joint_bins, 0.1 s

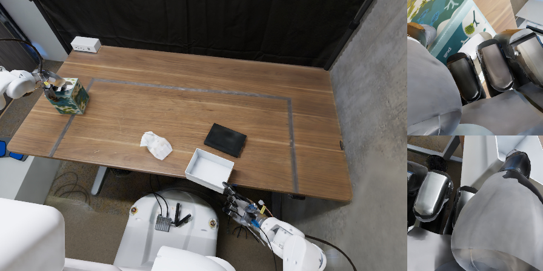R joints -97 -18 39 -126 66 -72 -5, 283 -249 59, 50 87 0, -2 1 100, 71, tips -28 -129 243, -28 -216 242, -3 -143 149, 20 -139 146, 38 -146 136. L joints 34 81 36 -101 35 8 -33, 559 510 120, -5 31 -95, 99 16 0, 13, tips -17 149 236, -19 170 236, -4 148 150, 15 150 144, 34 154 132. Camera 31 -214 876, 50 8 -87, 16 -99 0

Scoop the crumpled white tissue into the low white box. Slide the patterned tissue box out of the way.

120 120 125 126 121 134 141 71 128 128 128 128 128 128 128 128 128 128 128 128 128 128 128 135 126 118 130 133 111 131 0 128 128 128 128 128 128 128 128 128 128 128 128 128 128 128
